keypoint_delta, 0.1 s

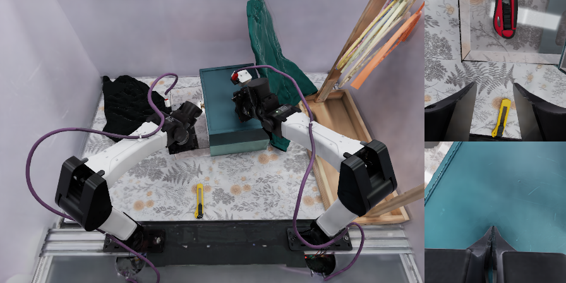R 68 670 541, -45 52 73, 85 -2 53, 0. L -121 731 419, -6 88 46, 98 -4 21, 45. Camera 853, -3 85 52, 100 3 0

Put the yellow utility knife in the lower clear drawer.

R503517494506519488505519488 L506507456519494502518502511
